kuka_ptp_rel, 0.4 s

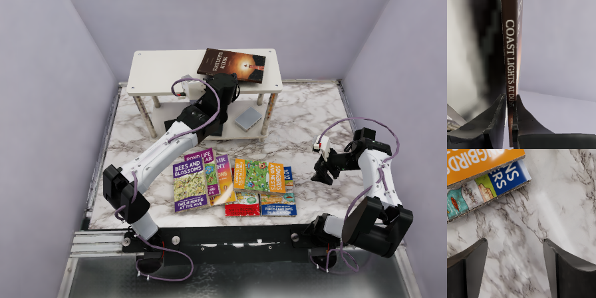R joints -24 71 53 -68 -42 -84, 216 -304 123, 30 59 -75, 89 -46 -1, 64. L joints -44 96 96 -17 -40 -100, 425 10 381, 97 -5 -22, 22 -3 97, 9. Camera -146 52 945, 49 -2 -87, -3 -100 0

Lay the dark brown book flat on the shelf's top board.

R: GRIP(64.6)
L: PTP_REL {A1 1.70, A2 8.51, A3 20.24, A4 -23.19, A5 4.14, A6 -6.12}
L: GRIP(50.5)
